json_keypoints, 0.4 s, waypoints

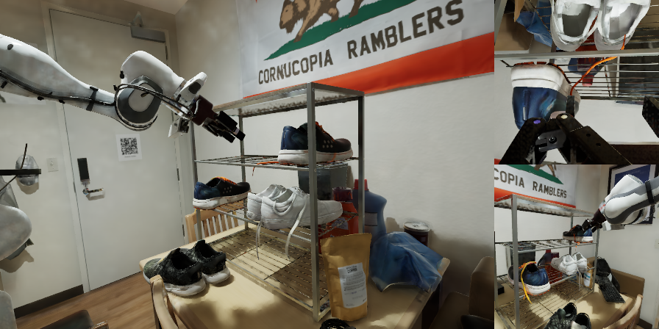R 588 -98 510, 75 -26 -61, 27 96 -8, 69. Camera 110 -657 514, 67 73 -12, 73 -68 -6
{"arm": {"points": [498.4, -67.0, 583.3, 576.2, -140.6, 513.3, 599.9, -55.4, 506.2]}}

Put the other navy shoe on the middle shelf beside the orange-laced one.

{"arm": {"points": [509.1, -141.8, 623.8, 590.8, -217.6, 557.2, 617.3, -122.3, 554.7]}}
